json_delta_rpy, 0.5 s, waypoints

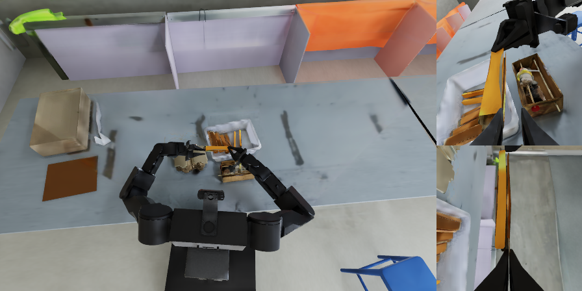R 467 -68 230, 62 79 -2, 1 2 100, 1. L 432 73 231, 15 -94 -31, -95 -5 -31, 18. Camera -170 -38 1333, 51 3 -86, 6 -100 1

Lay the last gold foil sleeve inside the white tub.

{"right": {"position": {"x": 0.1, "y": 0.0, "z": 0.0}, "grip": 0.00}, "left": {"position": {"x": 8.0, "y": 2.0, "z": -2.4}, "rotation": {"roll": 0.9, "pitch": -4.7, "yaw": 0.2}}}
